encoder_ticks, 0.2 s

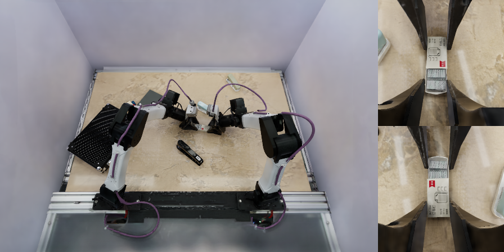R joints 13 110 56 -3 -51 -51, 354 -105 25, 15 83 -54, 98 -18 -1, 30. L joints -27 132 84 -8 63 52, 370 -39 24, -18 -91 -38, -98 19 2, 33. Camera -135 4 957, 47 0 -88, 0 -100 0
2198,3300,2681,2013,1473,1472,30,1738,3545,3003,1958,2761,2638,33

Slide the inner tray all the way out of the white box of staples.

2198,3300,2681,2008,1474,1471,26,1738,3546,3006,1947,2757,2644,27
